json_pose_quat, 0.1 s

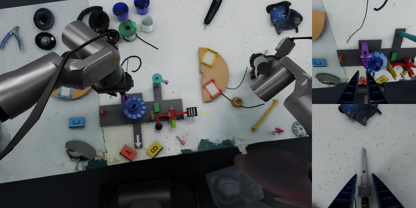R 491 -503 52, 45 -36 -82, -62 -78 0, 31. L 408 51 143, -12 -1 -99, -2 -100 1, 14. Camera 241 -57 859, 17 -2 -99, -11 -99 0
{"right": {"position": [0.491, -0.503, 0.052], "rotation": [0.099, 0.901, -0.315, 0.283], "gripper": 0.031}, "left": {"position": [0.408, 0.051, 0.143], "rotation": [0.007, 0.998, -0.011, -0.059], "gripper": 0.014}}

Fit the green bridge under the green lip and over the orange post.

{"right": {"gripper": 0.030}, "left": {"position": [0.412, 0.091, 0.137], "rotation": [0.034, 0.997, -0.003, -0.072]}}
